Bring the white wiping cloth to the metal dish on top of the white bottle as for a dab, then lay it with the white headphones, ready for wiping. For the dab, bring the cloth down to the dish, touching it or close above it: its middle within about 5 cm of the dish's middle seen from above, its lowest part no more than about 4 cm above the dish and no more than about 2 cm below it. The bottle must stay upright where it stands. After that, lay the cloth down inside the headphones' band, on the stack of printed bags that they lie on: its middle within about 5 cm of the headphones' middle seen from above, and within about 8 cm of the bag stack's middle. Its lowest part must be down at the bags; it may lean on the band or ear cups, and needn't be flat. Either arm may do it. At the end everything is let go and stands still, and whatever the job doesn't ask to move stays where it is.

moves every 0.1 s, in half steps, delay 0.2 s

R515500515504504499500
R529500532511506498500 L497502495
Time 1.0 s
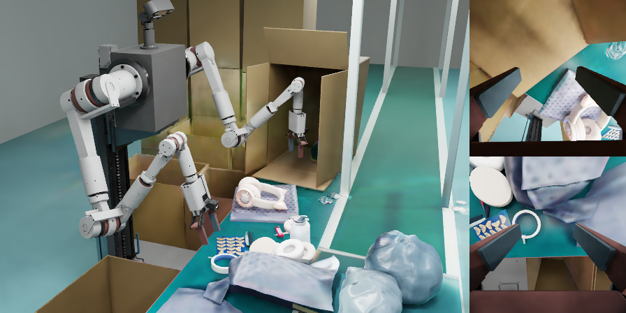C520 R485696595529595489463501407079e407686609 L568694780500600500537500407079e505673783

R552498557517510497500 L497502493
R571498574523516496500 L499500496
R585496591525516495500
R588496596528516493500
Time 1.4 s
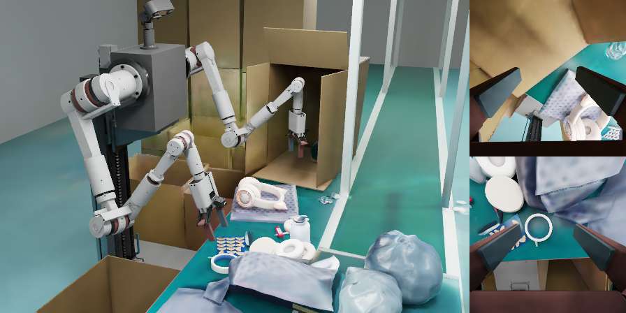C520 R490696601530595494458507410079e412686613 L568694780500600500537500407079e505673783

R589494598530516493500
R589496598529518495500
R589496598527518495500
R587498598525516495500
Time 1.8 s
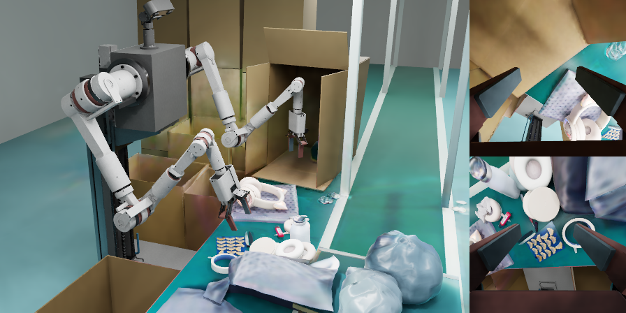C520 R510695623534593510446528421079e427684630 L568694780500600500537500407079e505673783

R587502598523514494500
R587506598523514494500e524486545
R588518596527516495500e514490535
R587528590529518495500
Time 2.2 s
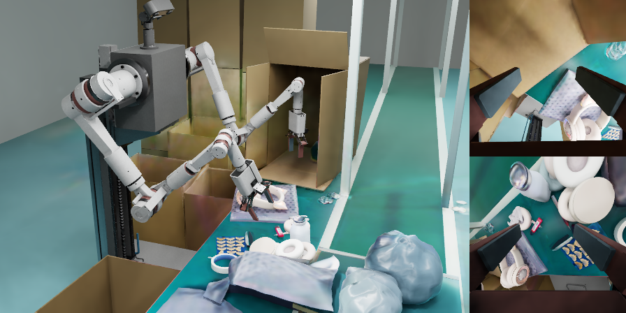C520 R529695643541589522438544436079e435681646 L568694780500600500537500407079e505673783

R575538577523514496500
R565546567514508499500e504498509
R544546545508502501500e502504480
R528544522
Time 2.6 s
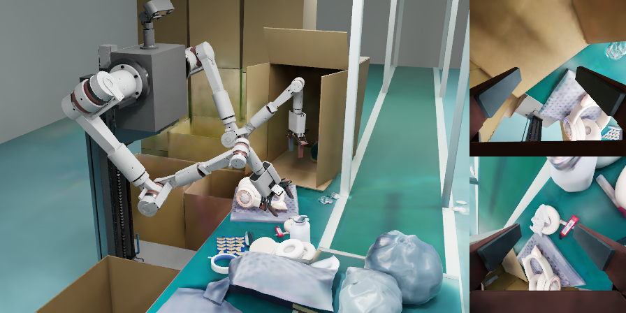C520 R547701661547582531433557452079e437679653 L568694780500600500537500407079e505673783

R513524508
R501508504
hold
hold
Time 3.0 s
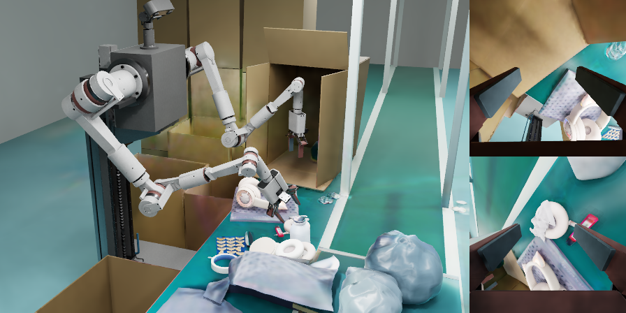C520 R552709665547582533432557453079e437679652 L568694780500600500537500407079e505673783

R505512505500502500460
R513524508500502500460
R514530513500500500466e498504479
R515532515500500500484e499506471
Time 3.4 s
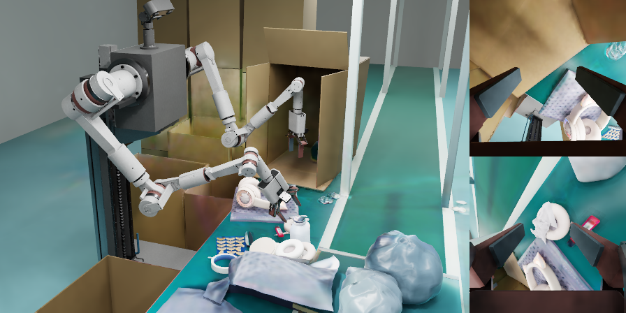C520 R554709665548582532433557453062e437679652 L568694780500600500537500407079e505673783

R513528507
R511520508
R511514508
R511514508e507500475
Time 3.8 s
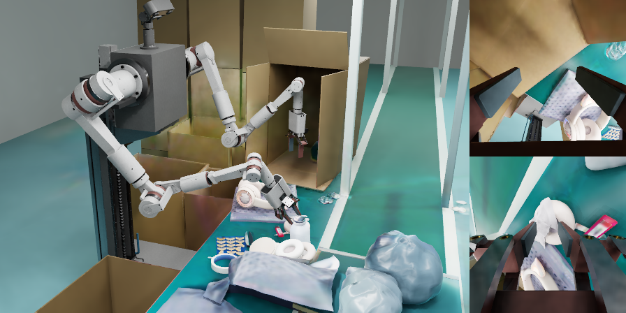C520 R556715668547582532433557453036e437680649 L568694780500600500537500407079e505673783

R507508503e505502474
R501506494
hold
hold
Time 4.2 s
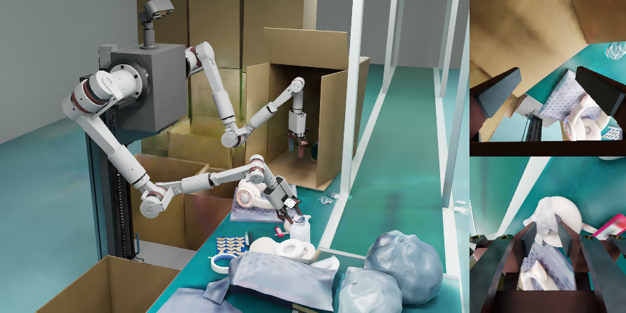C520 R558717671547582532433557453036e438680647 L568694780500600500537500407079e505673783

R500500500502500500495
R500500500502500500495
R500502498500500500495
R500500500500500500495
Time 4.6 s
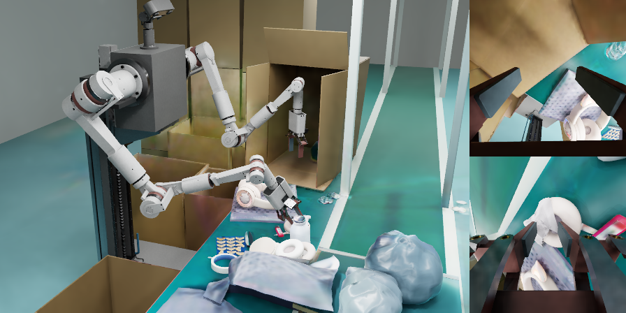C520 R558717670547582532433557453034e438680647 L568694780500600500537500407079e505673783

R500500500500500500495
R500500500500500500495
R500500500500500500495
R500500500500500500495
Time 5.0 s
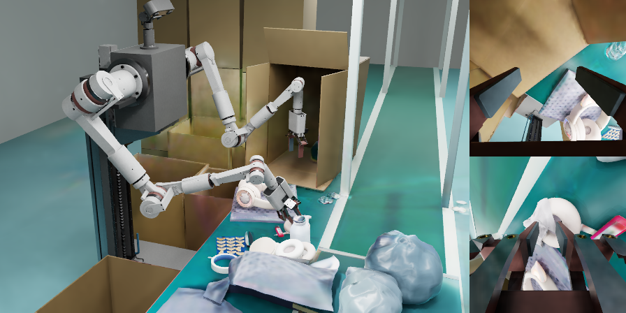C520 R558717670547582532433557453028e438680647 L568694780500600500537500407079e505673783

R500500500500500500495
R500500500500500500495
R500500500500500500495
R500500500500500500495
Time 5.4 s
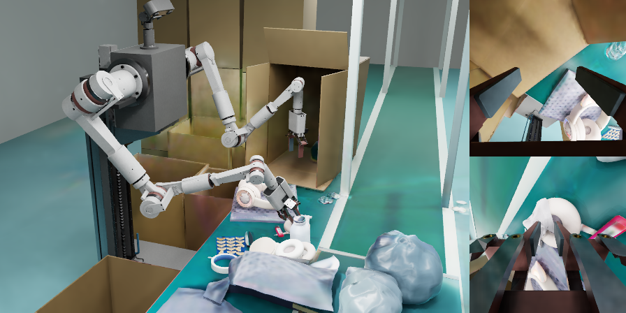C520 R558717670547582532433557453023e438680647 L568694780500600500537500407079e505673783

R500500500500500500495
R500500500500500500495
R500500500500500500495
R500500500500500500495
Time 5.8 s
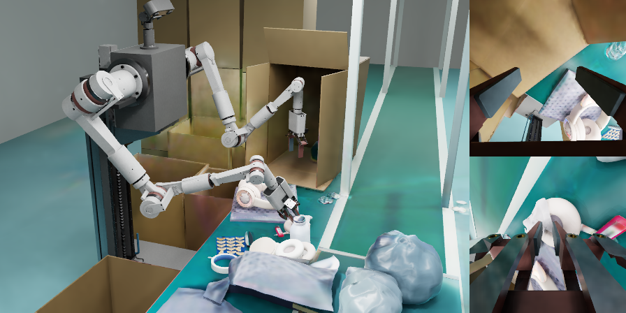C520 R558717670547582532433557453016e438680647 L568694780500600500537500407079e505673783

R500500500500500500495
R500500500500500500495
R500500500500500500495
R500500500500500500495
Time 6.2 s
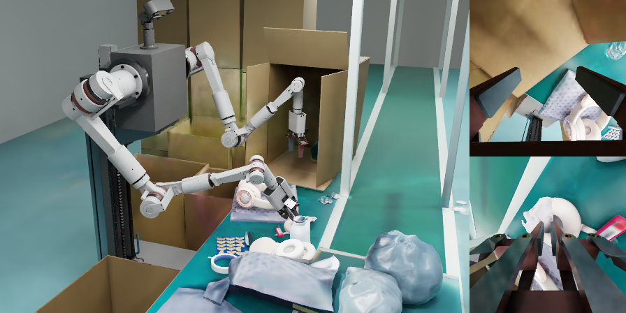C520 R558717670547582532433557453010e438680647 L568694780500600500537500407079e505673783

R500500500500500500495
R500500500500500500495
R500500500500500500508
hold
hold
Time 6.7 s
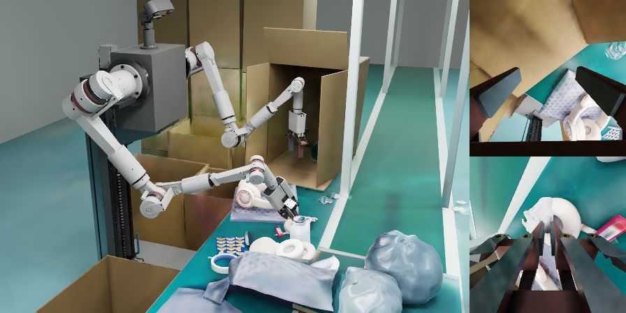C520 R558717670547582532433557453009e438680646 L568694780500600500537500407079e505673783

hold
R500478500
R500456500
R502422500
R502398500e539478477
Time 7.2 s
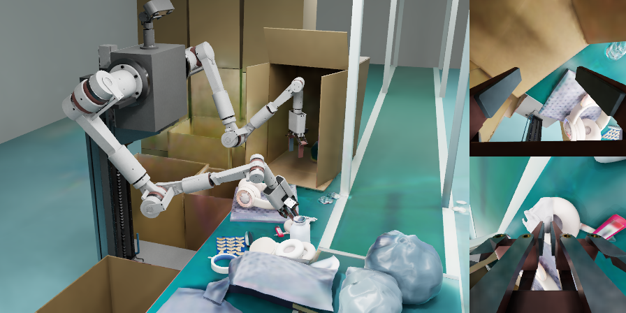C520 R558715670547582532432557453009e439679646 L568694780500600500537500407079e505673783

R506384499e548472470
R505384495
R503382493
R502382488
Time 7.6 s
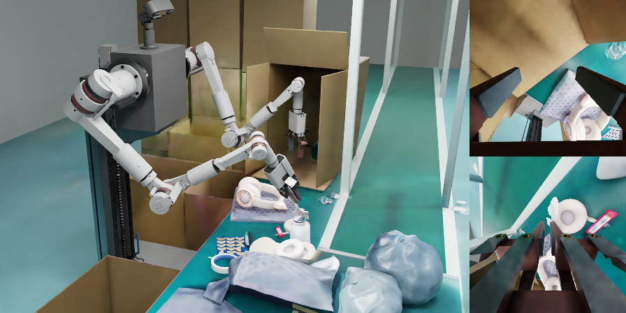C520 R558694670547582532432557453008e447674643 L568694780500600500537500407079e505673783

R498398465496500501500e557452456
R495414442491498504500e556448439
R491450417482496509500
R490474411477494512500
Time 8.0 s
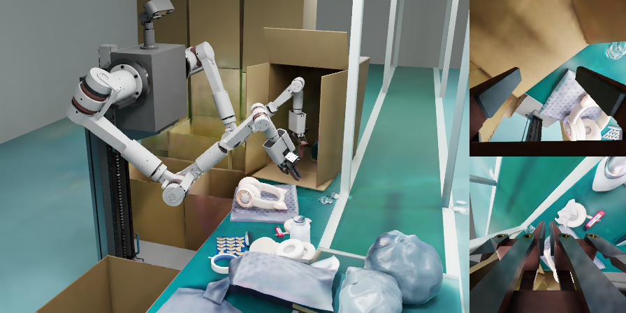C520 R557672665545584531432555452007e458665637 L568694780500600500537500407079e505673783

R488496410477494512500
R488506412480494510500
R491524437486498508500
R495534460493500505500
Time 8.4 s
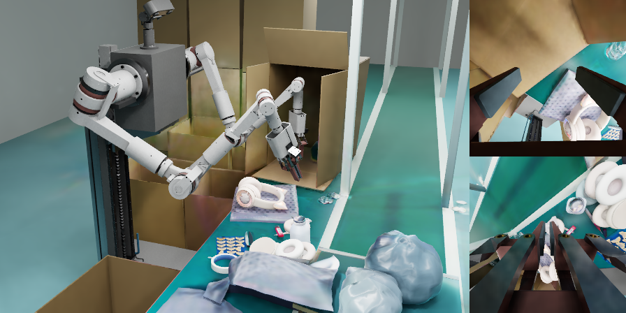C520 R554668647537591520430541441007e465658626 L568694780500600500537500407079e505673783

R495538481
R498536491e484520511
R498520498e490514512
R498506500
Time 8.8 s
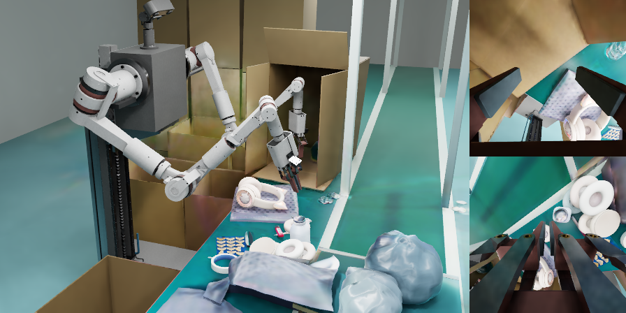C520 R553674639534593515429536439007e463658621 L568694780500600500537500407079e505673783

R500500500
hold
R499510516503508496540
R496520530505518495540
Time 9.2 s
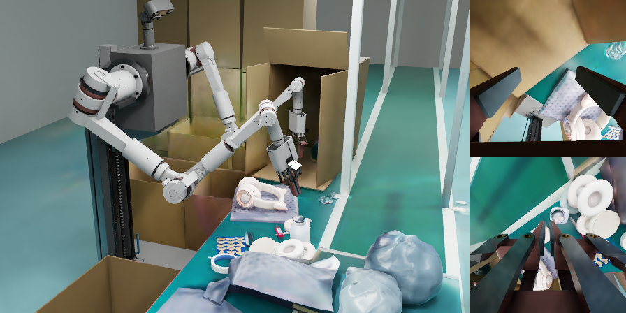C520 R552676639533593515429535439007e462661623 L568694780500600500537500407079e505673783

R490536553508530491540
R489542567508538489526
R484548576510540490514
R485548579510542488505
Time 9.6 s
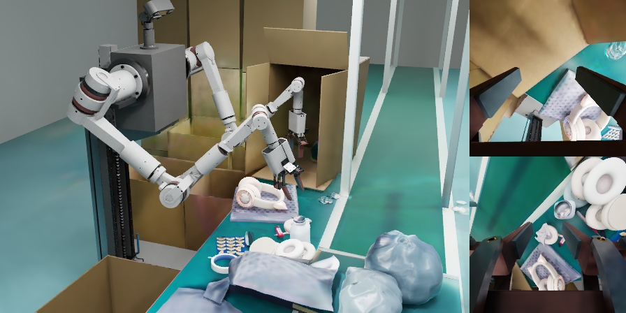C520 R553680644540591513423541451048e458666628 L568694780500600500537500407079e505673783

R487554579510540490500
R490556577510540490500e439536556
R496558564508542489500e446530541
R503560551508540489500
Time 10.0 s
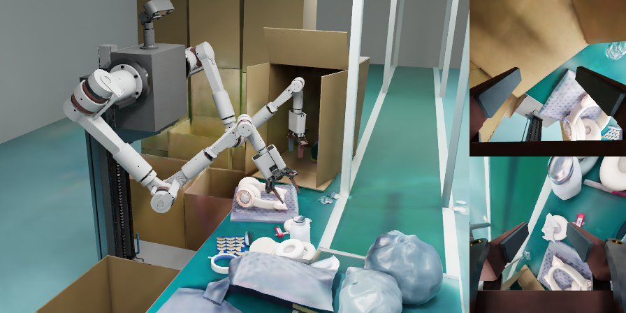C520 R550691662552586504416552485061e443677646 L568694780500600500537500407079e505673783

R515560541505522493500
R520566534502506498500
R521554516e509500473
R520542504e518498459
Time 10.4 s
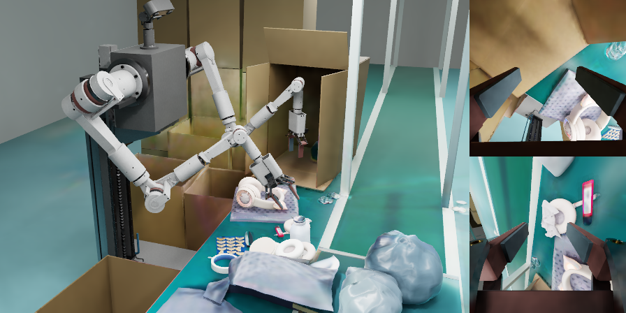C520 R553703672558582496419558507061e435681654 L568694780500600500537500407079e505673783

R516520493
R505506497
hold
hold
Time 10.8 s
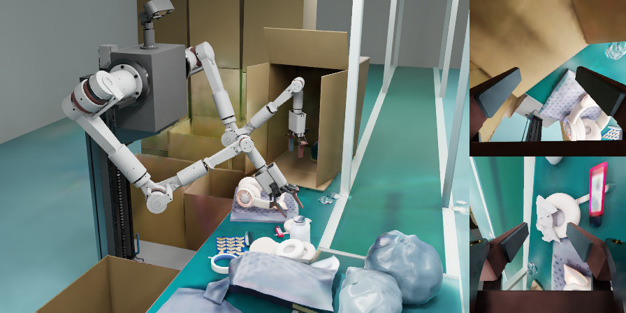C520 R556711673557582495418557507061e436681650 L568694780500600500537500407079e505673783

R511508498499496506487
R522516494500494510487
R528518493502494511490
R527520495500494512500e546474470
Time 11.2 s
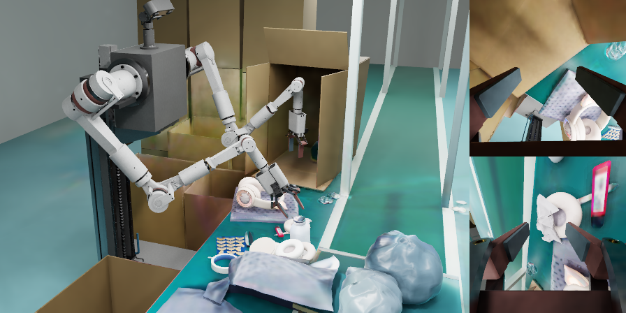C520 R557711673556583496417556506058e437680649 L568694780500600500537500407079e505673783

R521520496499496506500e535482468
R518514493
R511518496
R513518498
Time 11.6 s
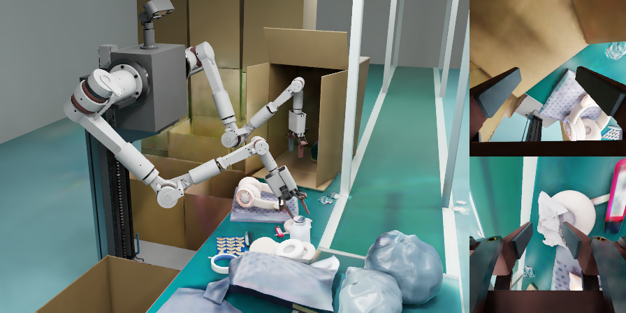C520 R563715672550586498414550502048e445676645 L568694780500600500537500407079e505673783

R511518498e511494484
R508518500e512494480
R505510495
R502504498
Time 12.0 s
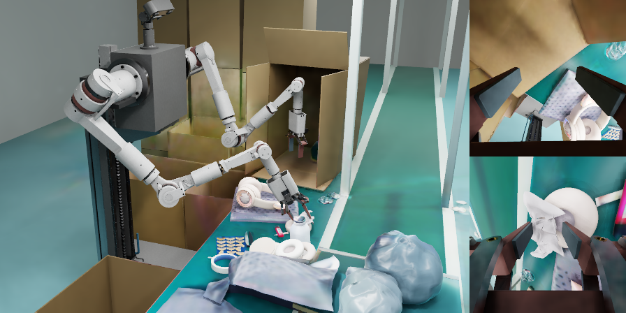C520 R565719673550586498414550503048e446675643 L568694780500600500537500407079e505673783

hold
hold
hold
hold
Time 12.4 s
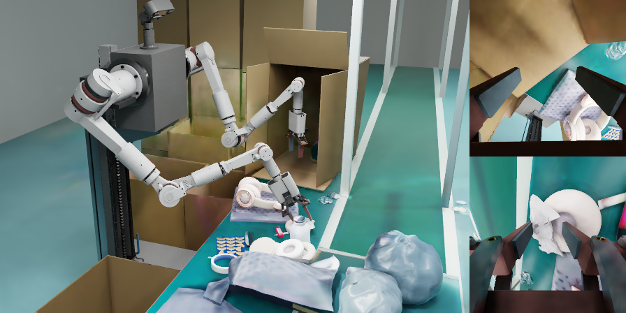C520 R565720672550586498414550502048e447675642 L568694780500600500537500407079e505673783

hold
hold
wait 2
R500500500500500500476
R500498500500500500476
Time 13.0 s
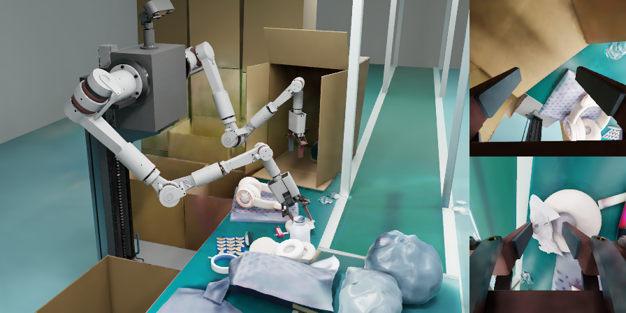C520 R565720672550586498414550502048e447675642 L568694780500600500537500407079e505673783

R500500500500500500483
hold
hold
hold
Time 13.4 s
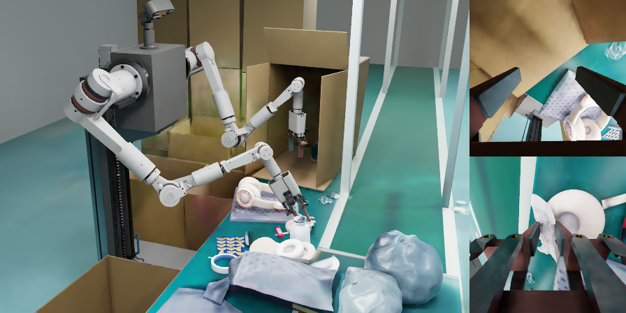C520 R566719672551586498414551502024e447675642 L568694780500600500537500407079e505673783

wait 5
R500496500500500500495
R498494500500500500495
R500496500500500500495
R500498500500500500494
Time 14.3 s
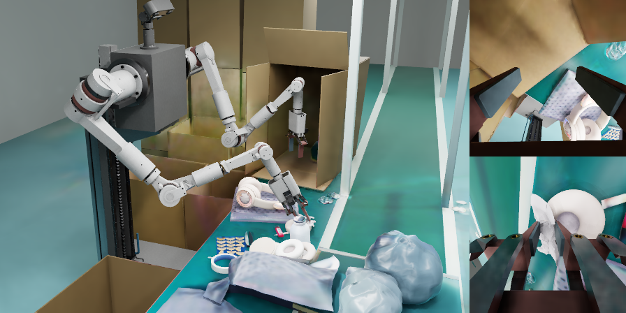C520 R566719672551586498414551502022e447675642 L568694780500600500537500407079e505673783

R500500500500500500495
R502498500500500500494
R500498500500500500494
R500500500500500500495
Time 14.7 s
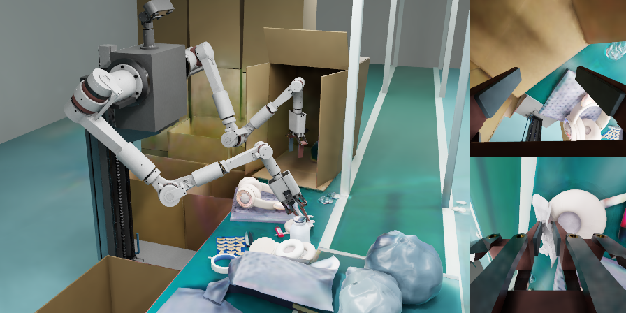C520 R566719672551586498414551502017e447675642 L568694780500600500537500407079e505673783

R500500500500500500494
R500500500500500500507
hold
hold
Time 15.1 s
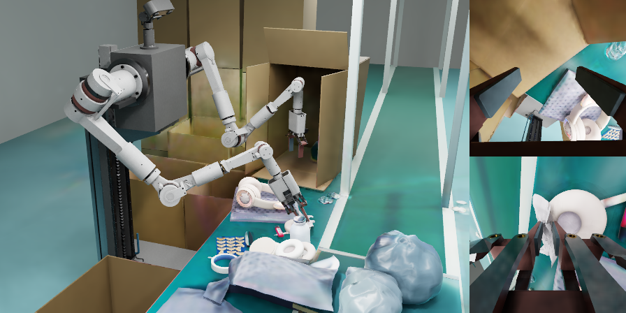C520 R566719672551586498414551502016e447675642 L568694780500600500537500407079e505673783

R500490500500500500490
R500482500
R502476500
R502474500
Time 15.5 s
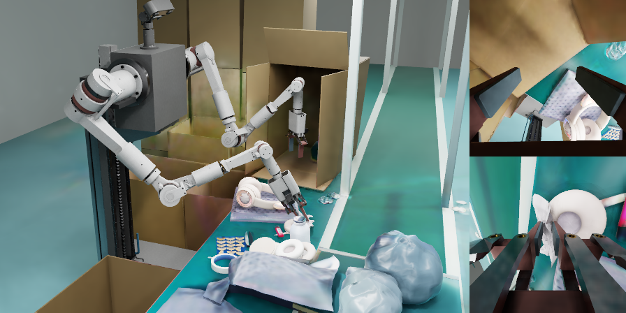C520 R565718672550586498414550502015e448675642 L568694780500600500537500407079e505673783

R502474500e515490483
R502474500e516490479
R503484496
R500496498
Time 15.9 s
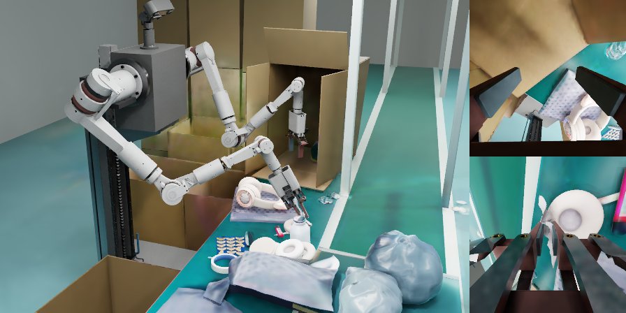C520 R565714672550587498413550503012e450673640 L568694780500600500537500407079e505673783

R500500500500500500504
hold
hold
hold
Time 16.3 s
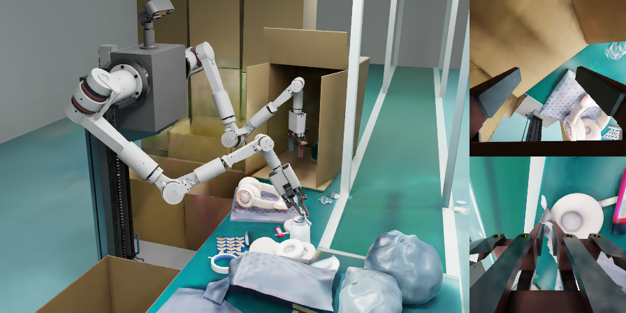C520 R565713672550587498414550502012e451672639 L568694780500600500537500407079e505673783

R500476500500500500506
R500456498
R503426496
R499406496
R500396490
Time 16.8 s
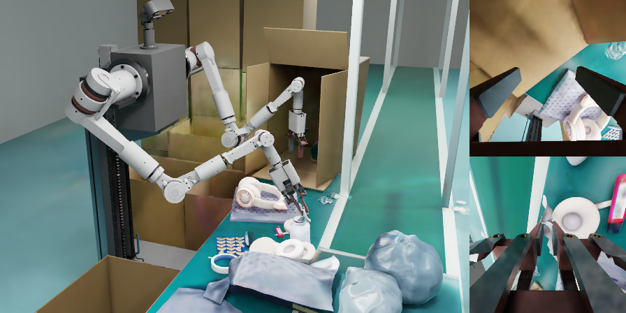C520 R565707671549587497413549503012e453671638 L568694780500600500537500407079e505673783

R499398482e541462479
R495408460e533468465
R492418446
R487446426
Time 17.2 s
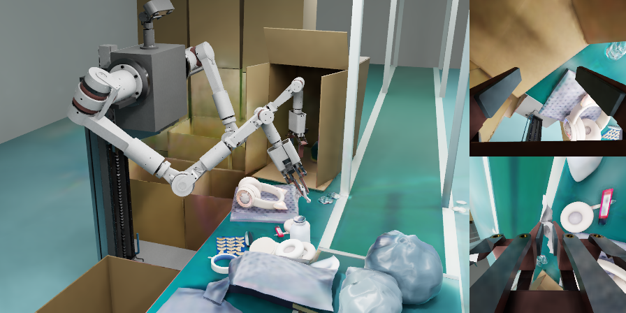C520 R564686669549587498413550502013e460665636 L568694780500600500537500407079e505673783

R483464415
R481484407
R481494407
R481504409e473516462
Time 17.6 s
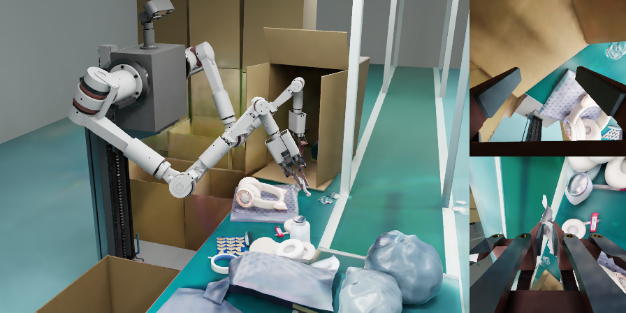C520 R561676653550587498413550502013e461662626 L568694780500600500537500407079e505673783

R480508413e469518468
R485524438
R489536459
R493538480
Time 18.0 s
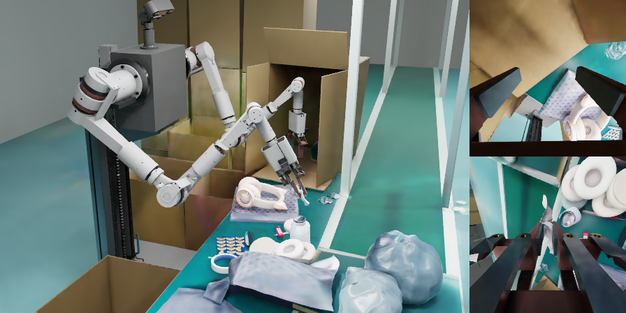C520 R557677635550587498414550502013e456665618 L568694780500600500537500407079e505673783

R498536491
R498522498
R498508500
hold
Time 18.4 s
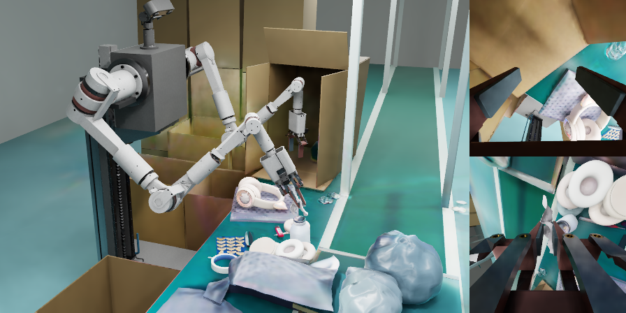C520 R556683631550586498414550503013e451669616 L568694780500600500537500407079e505673783

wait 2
R497486516
R494474531
R489470561501500504500
R484470583501502506500
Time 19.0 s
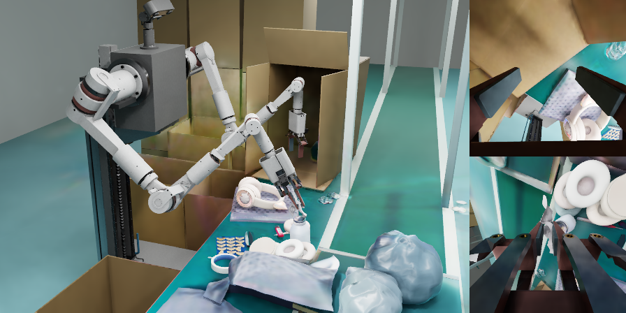C520 R555683633549587498413549503013e452669617 L568694780500600500537500407079e505673783

R482484607502504513500
R479498622503504517500
R478500628503502517500
R476502626503502519500
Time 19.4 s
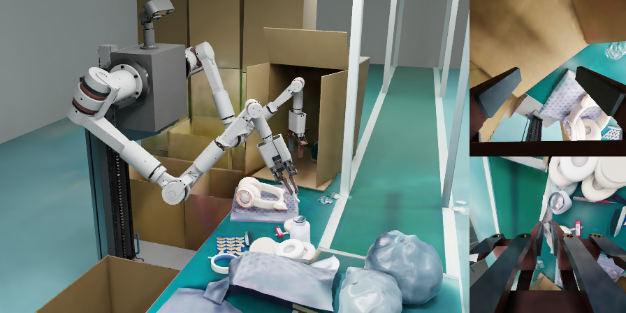C520 R551679651543590497410543506013e458665628 L568694780500600500537500407079e505673783

R476502628503504519500
R476500628503504519500
R476500628503504519500
R476502628503504519500
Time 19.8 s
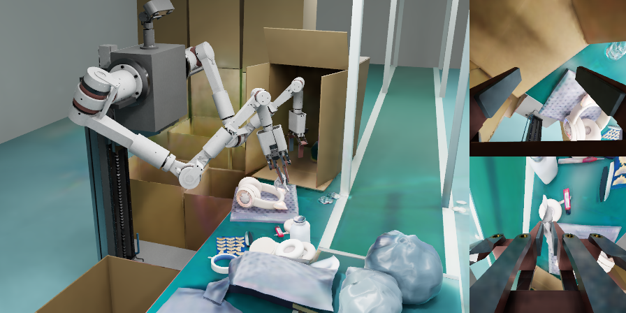C520 R545680677530596498405530510013e465659645 L568694780500600500537500407079e505673783

R474504627503502519500
R474504625503504519500e557420502
R482522598499504516500
R489542569495502513500
